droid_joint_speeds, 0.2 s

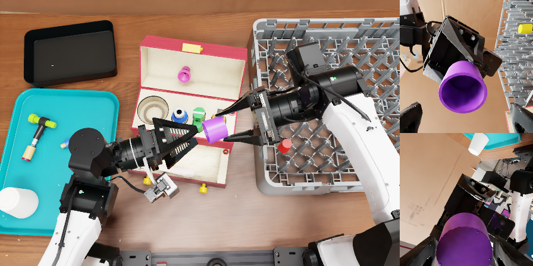R joints 14 92 83 -73 -72 69, 257 -22 305, -15 94 -30, -83 -29 -48, 43. L joints -11 56 30 22 61 94, 236 46 303, 28 -96 -2, 0 1 -100, 69. Camera 32 36 907, 33 -1 -94, -2 -100 1

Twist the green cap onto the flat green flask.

[0.00, 0.00, 0.00, 0.00, 0.00, -0.02, 0.57, -0.09, 0.11, 0.01, 0.18, -0.05, -0.15, 0.20]
